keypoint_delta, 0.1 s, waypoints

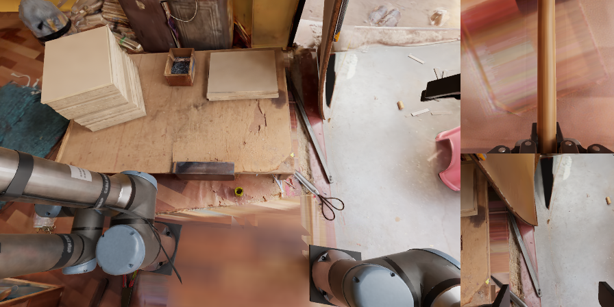R 399 342 244, 8 89 46, 99 -1 -15, 87. L -531 845 112, 5 99 11, 91 0 -42, 18. Camera 886, -6 92 38, 100 7 0

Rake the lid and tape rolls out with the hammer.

R500500500496500501504500499 L533515563483501507515501492
